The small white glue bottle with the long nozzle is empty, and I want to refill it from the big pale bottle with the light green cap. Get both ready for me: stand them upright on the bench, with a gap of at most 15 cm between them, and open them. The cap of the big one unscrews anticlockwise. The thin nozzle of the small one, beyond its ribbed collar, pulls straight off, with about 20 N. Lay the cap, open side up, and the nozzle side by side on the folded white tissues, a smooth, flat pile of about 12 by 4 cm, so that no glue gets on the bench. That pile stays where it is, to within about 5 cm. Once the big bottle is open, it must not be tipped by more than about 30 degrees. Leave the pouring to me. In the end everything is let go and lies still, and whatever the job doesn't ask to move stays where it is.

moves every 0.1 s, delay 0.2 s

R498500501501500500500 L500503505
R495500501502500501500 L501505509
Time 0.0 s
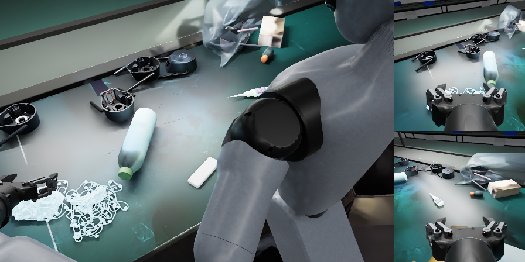C545 R646653515427559535545502589089e698625398 L409650366494559581600501507090e494625269

R489500502504500502500e501493492 L503511521499501499500e493489500
R485501503506501503500e501493489 L504515530498502499500e488486501
R490504499503500501500 L506514520497502499500
R488503499503500502495 L506513520498501498500
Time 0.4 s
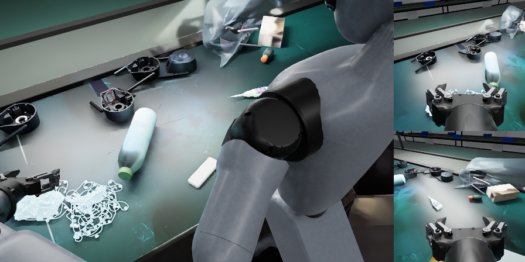C545 R644653516426556538545499589089e698625397 L408651370493559581600501508090e493624269

R482500503506501503495 L505515527497501498500
R479501502507501504500 L508517533497503499500
R476500503508500504495 L510517532497503498500
R475501504508500504500e496510493 L511518531496502497500e481486507
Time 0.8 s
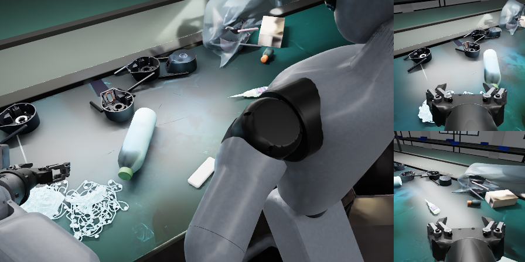C545 R637654517425550544547494588085e697627394 L410658382496563578600500506090e487621271

R474500503508501504500e496510493 L511516532496502498500e478483509
R484501500504500502500 L509512518497502499500
R482501500505500503500 L510512517496502498500
R477500505508501503500 L511515524495502497500
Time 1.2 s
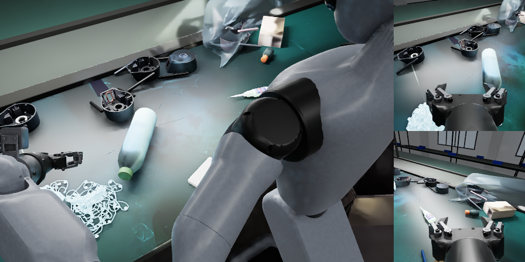C545 R629654519424542550549486586081e696631391 L413664394499566575600498504090e480618274

R472502503507500504500 L516516531494504497500
R471500504507500504493 L516516530493504497500e473481518
R472501504507501504493 L518516529493504497500e473480520
R471500503507500504495 L518517527493503497500
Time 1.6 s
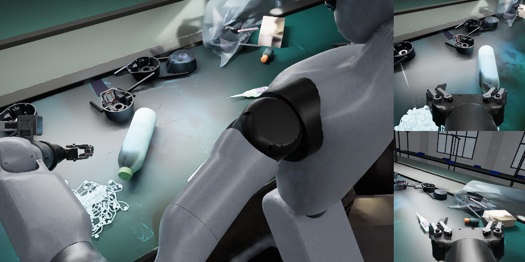C545 R621654521423534554550480584081e694636390 L417670403503571570600494501090e473614279

R471501503507500503494 L520517526492504496500
R471501504507500503495 L522516526492505496500
R470501504506500504500 L520516526492504496500
R471501504505500503500 L521516524490504496500
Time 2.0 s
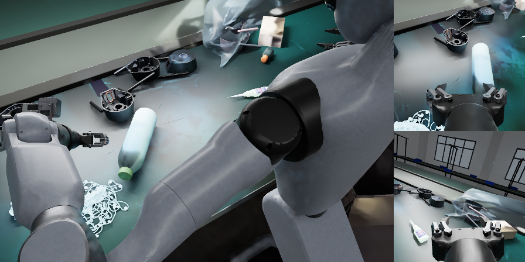C545 R609654523422523559553473581072e691641391 L426677417511578562599489496090e460606290

R473500503505500502500 L522515523490504496500
R476499503504500502500 L520512520492504496500
R483500501502500502500 L512510511494502497500
R487500501502500502494 L509508510495501498500
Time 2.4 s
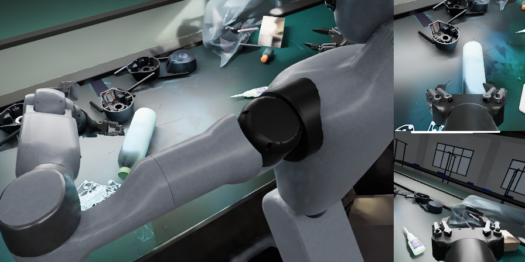C545 R599654526422515561555469578070e689646394 L435682427520584550598482492090e450600303

R489499502502500501495 L510507510495502498500
R490500501 L509505509495503499500
R491499501502500501500 L506505507496501499500
R492499501 L505504505497501499500
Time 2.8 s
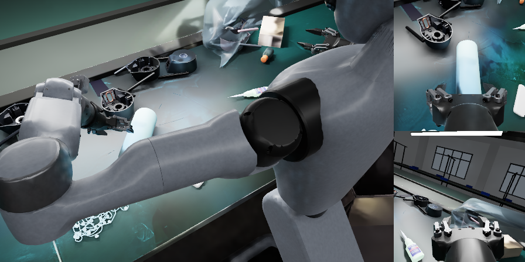C545 R594655526422513562555468577066e688648396 L440685431524586544597478491090e446595312

R494500500 L504504504497501499500
R497500500 L502502503
R497500500 L501502502
R496499501 L502502502499500500500e499485511
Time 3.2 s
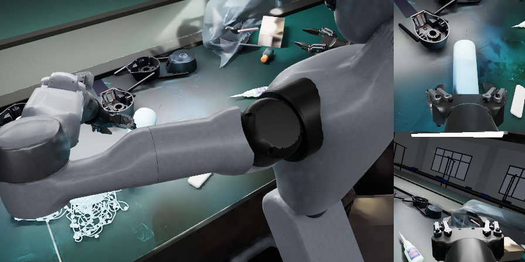C545 R591655527422511562556467576066e688649397 L443687434527588539596475490090e444590320

R496499500501500500500 L504503503498501499500e498481516
R496499500 L502502502
R496500500 L502502502498500499500
R497499500 L501501501e500490509
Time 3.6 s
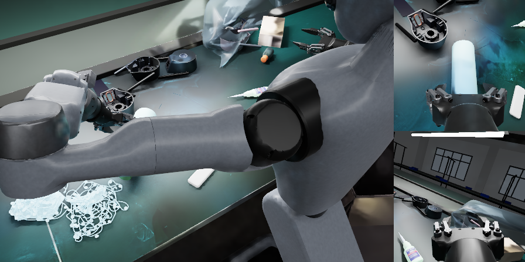C545 R590655527422511562556466576066e688649398 L444687435527588538596475489090e443586323

Le500492505
L498501499
hold
hold
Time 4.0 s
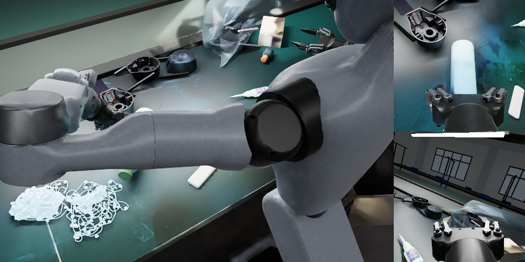C545 R590655527422510562556466576066e687649398 L444688436528589537596474490090e443584326

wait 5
R500500500509499493500 L501502500
R500500500518498486500 L502505501
R500501499529497477500 L504512502
R500502499537496470500 L506517504e499488518
R499501498539495468500 L507522506e498486525
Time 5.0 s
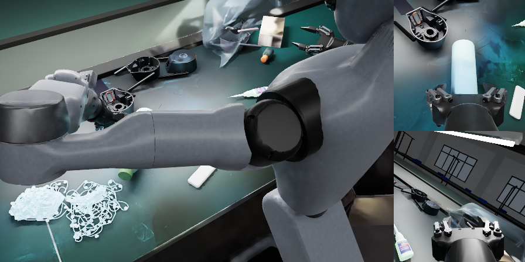C545 R589654527423510563547442567066e688648399 L444689436528589537596474490090e442583328

R500501499539495468500 L506525504
R500500499521498483500 L504517501
R500500499518498486500 L505514502
R500500499525497480500 L504514507e500494520
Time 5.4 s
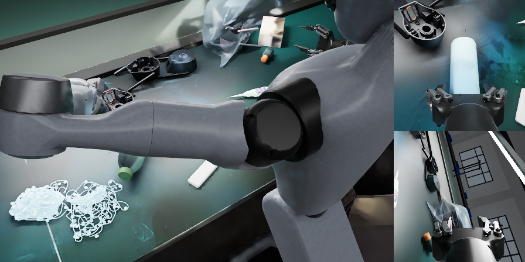C545 R589655526423510563508404525066e689647399 L447697439528589537596474490090e442580336

R500500500523498482500 L506515505e500493522
R501500500513499490500 L502510501
R500500499513499489500 L502509501
R500501500517498485500 L502508503
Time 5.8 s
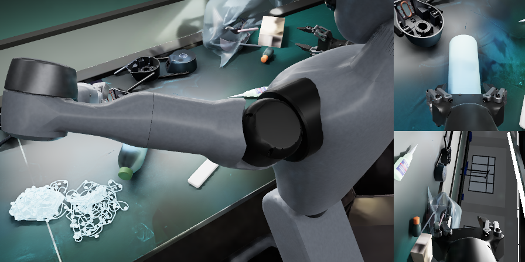C545 R589655526424509564484401495066e688648398 L449702441528588537596474490090e441579342

R500500500515498487500 L503508503
R501501500512499490500 L502506503e501496511
R502501500511499491500 L502505502e501495510
R501501500509499493500 L500504500
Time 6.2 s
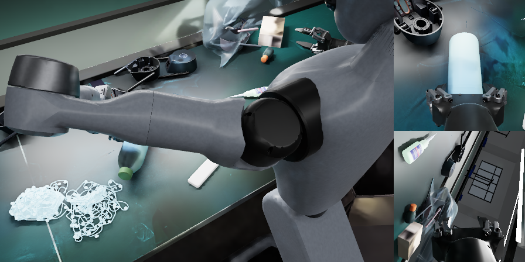C545 R588655526424509564466410472066e689647399 L450705442528589537596473490090e441580345

R501502500519499485500 L500504501
R501503500530498475500 L502506501
R500502498523497480500 L502504501
R500502498526497478500 L501502501500500501460
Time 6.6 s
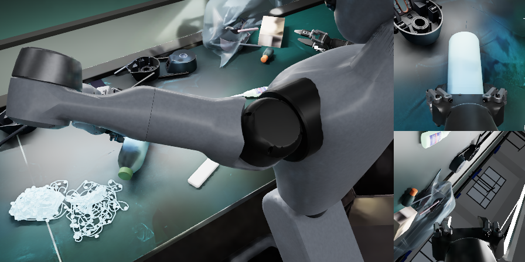C545 R589656526424508565449430450066e690645399 L450707443528589537596474490090e441579348

R501502500536497470500 L500500501500500501460
R500503499530496475500 L501500501500500500460
R500502498521497482500 L500500500500500500460e501496505
R502504500510500491500 L500500500500501500460e501496505
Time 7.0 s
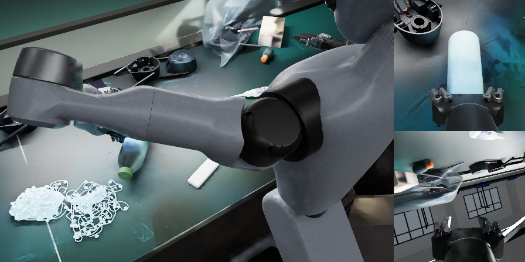C545 R589656526424506565435482426066e693639401 L451708443528589536596474490081e441579349

R502502501
hold
hold
hold
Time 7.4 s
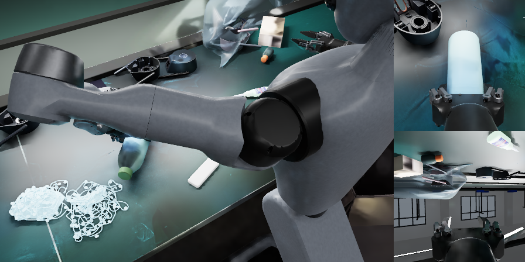C545 R589657526424506565435500424066e694637402 L451708443528589536596474489081e441578349

R499501499 L500497500
R496501497500499500500 L501495500
R490500491500498501500 L502487502
R485500488501497502500 L502479503502500501490
R479499483501496502500 L506471508504502503490
R475499480501496503500 L510467510504503505490
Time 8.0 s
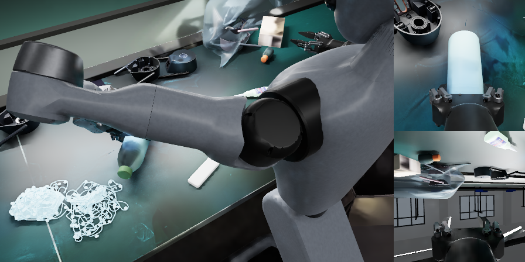C545 R586656524423505563437500423066e694636402 L451705443527589536596475489081e442577348

R483498487501497502500 L509477509503502503490
R484500487501497502500 L510478510504503505490e506484496
R479498483501497503500 L512474511506504508490e507481495
R479499483500497502500 L515472514506504506490
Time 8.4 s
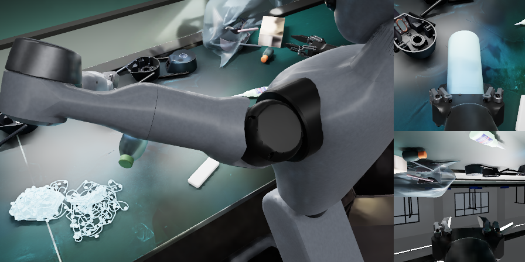C545 R579656518420501560440499420066e694637403 L453695446523589539597481486081e443572343

R479497484501497502500 L515474512505504506490
R477497482502496503500 L515472513506505508490
R479498483501496503500 L515473513506505506490
R478499483501496503500 L514475512505504506490
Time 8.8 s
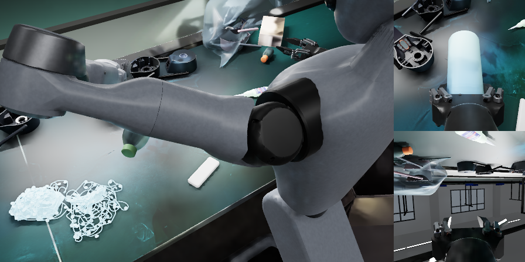C545 R571656513418499557443499418066e694638404 L458686450517588544598491481081e446567341

R473498479502496503500 L512474513505503507490e509482501
R480499484501497502500 L511480510504503505490e508483503
R480497484501496503500 L506488505502502503490
R475497481502496503500 L504492503502501502490
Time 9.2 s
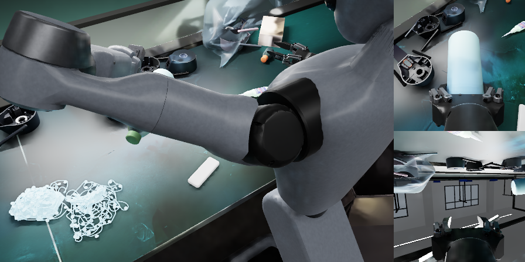C545 R561655504415493551449498414066e693640407 L464675455511586550597503474081e448562340

R481499484501497502500 L503492504
R480498484500497503500 L502495503502510506490e505491505
R475497481501496504500 L500497503503519512490e506489507
R481497484501497503500 L498497502502513509490
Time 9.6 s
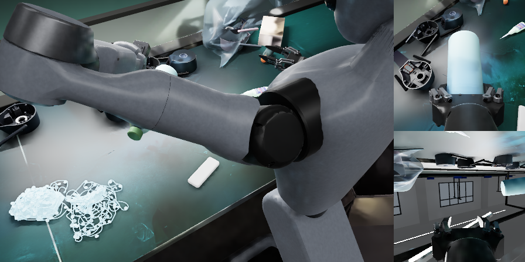C545 R553655498412490547453498412066e691642410 L465673456509585551596506473081e449559340

R481498485501497503500 L498498501504521514490
R475497480501496503500 L499497502507536523490
R481498486501497502500 L500499500504526516490
R481497485501497503500 L500499499503526517490
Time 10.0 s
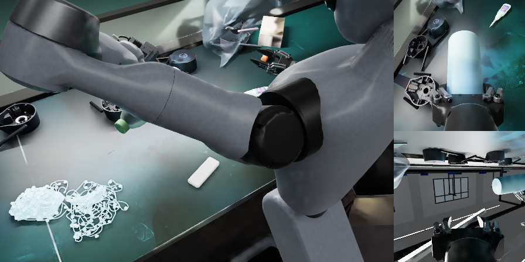C545 R543654490411485542458498409066e688648412 L466672456509584553576529442081e451555343

R476498481501496504500 L499498500506537524490
R482500486500497503500 L500498501504526516490e502498500
R481499486501497502500 L499499500504525516490e500500499
R475499481502496503500 L499498502506536523490
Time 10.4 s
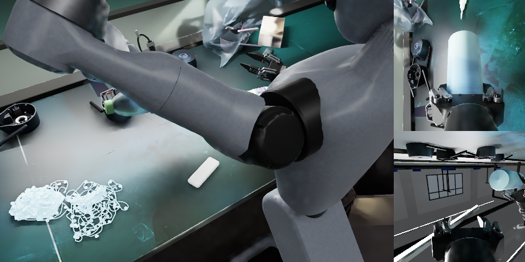C545 R535653483409481537462498407066e683655413 L467673455510583554532549419081e454551346

R481500486501497503500 L499498501504525516490
R481500487500497502500 L498498501504525516490
R477499483501496502500e486514506 L498497502506535523490
R482499485501497502500 L498497502505526517490e499501498
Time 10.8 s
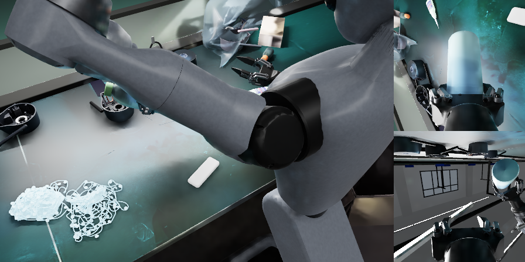C545 R526652476408477532467498406066e678661413 L467673454511583555482556419081e455550347

R485500489501498502500 L499498501504523514490e497504495
R484500489501498502500 L500498502504526516490
R485500489500498502500 L500497503504524515490
R489500492e494503509 L499498503503517511490
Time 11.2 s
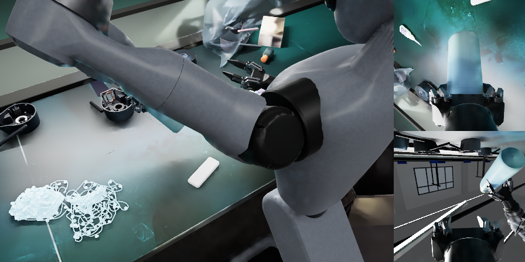C545 R520652471408474528471499404066e673665414 L467674453512582556440551438081e455549347

R491500494500499501500e497501511 L498498502503517511490
R492500494501498501500 L499498501504520512490e499502497
R494501496 L499498501503517511490e498502497
R495501497 L499497503503513509490
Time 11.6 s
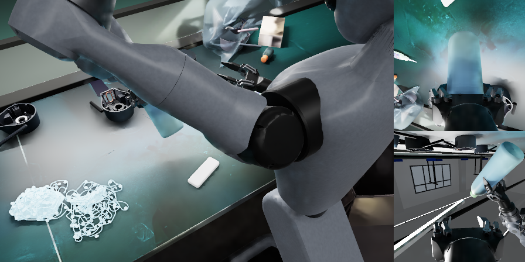C545 R514651467408471526473499404066e670668417 L466674453514582555413537467081e456548348

R495501497500499501500 L501497503503512508490
R496501498e498500508 L500498502502510506490
R496501498e499498509 L500498501502513508490
R495501497 L499498502503517511490
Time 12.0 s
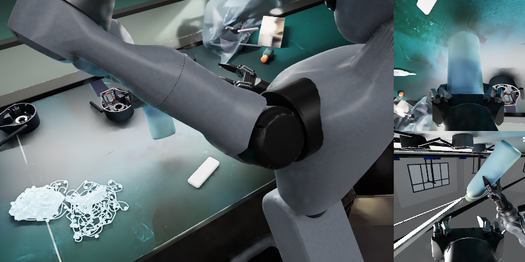C545 R512651465408470524475499403066e668669417 L466674453514582555404525487081e456548348

R496500497 L499497502503514508490
L498497502502505503490
L497497502
L499498502
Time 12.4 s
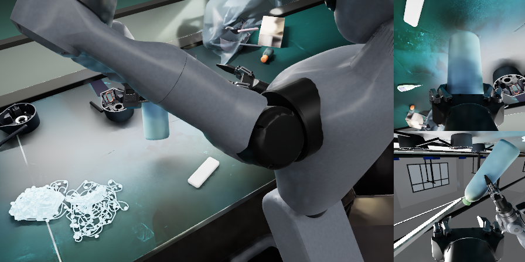C545 R511651464408470524475499403066e668669419 L466674453516583554401515507081e457547349

L499498502
L499498502
L500498502
L500498502
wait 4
R499500500 L501500503502501501490
R498500501 L503501505503501501490
R496499502 L508504508506502500490
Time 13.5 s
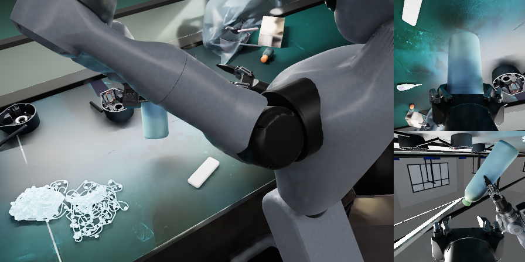C545 R511651464408470524475499403066e668669419 L465674454515582556401513507080e457547349

R494500502500499500500e496500510 L512505513510503499490
R491500503e494501512 L516507516513503499490
R489500503 L518508519515504500490
R486499504 L521508520516505499490
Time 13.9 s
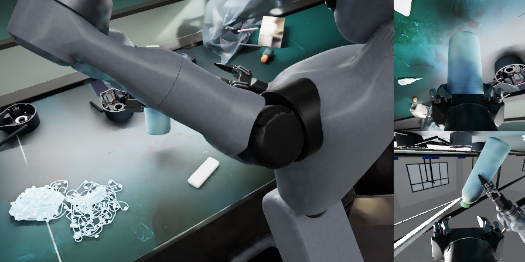C545 R509650465408470524476499403066e666670421 L468674460516574566401511511080e454552349

R484498504 L520508520516504499490
R482498505 L519509519515503499490
R482498505e485505516 L517509518514504500490
R489499504e492499517 L510508511508503500490
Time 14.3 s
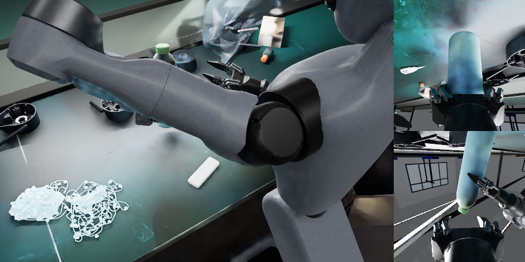C545 R503649466408470523476499403066e661673424 L475676470520555581402507520080e448562353

R489500503 L508510508505502500490e491523505
R487500504 L508508511507502500490e490528503
R490499503 L506507506505501499490
R493500503e495499512 L503508503
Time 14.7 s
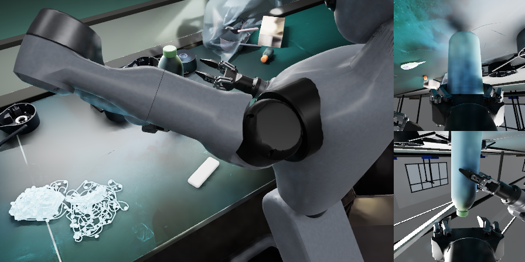C545 R497648467408470523476499403066e656674429 L479679475523544587403504524080e445571358

R493501503e495497514 L502509502502500500490e494518497
R493501502 L502510501e493520493
R495502501 L501507500
R497501502 L501504501
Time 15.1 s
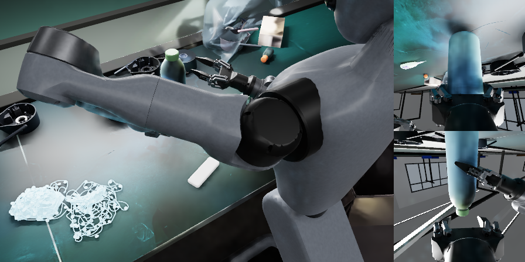C545 R494647468408470523476499403066e653674432 L480682477524540588403503525080e442578358

R497501502e498496510 L501505500
R496501502e498496512 L501506499e496513493
R496502501 L502506500e496515491
R497501501 L500504500
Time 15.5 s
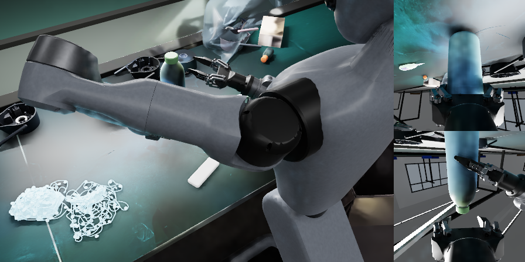C545 R492647469408470524476499403066e652674434 L480684477524540588403503525080e441581358

R498501502 L501504500
R499501502 L501503499
R499502501e500497506 Le499504497
R499502501e500497506 L502500500e499504497
